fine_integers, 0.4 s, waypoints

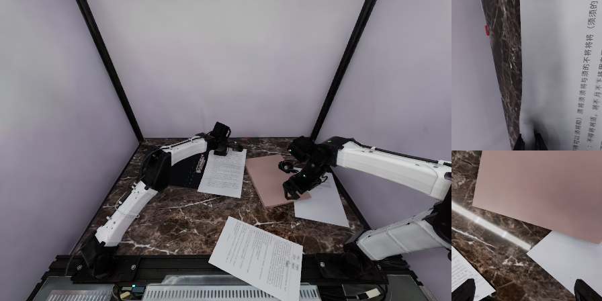R 220 -265 132, 13 8 -99, 52 -86 -1, 85. L 561 8 77, 69 -26 -67, -66 14 -73, 8. Camera -165 3 675, 76 0 -65, 0 -100 -1
21984,-26460,13161,-29737,-8262,-2266,8539,56056,847,7695,-15496,20164,-9563,819

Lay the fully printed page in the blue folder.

21984,-26460,13161,-29737,-8262,-2263,8486,57105,604,6917,-15512,19882,-10044,0
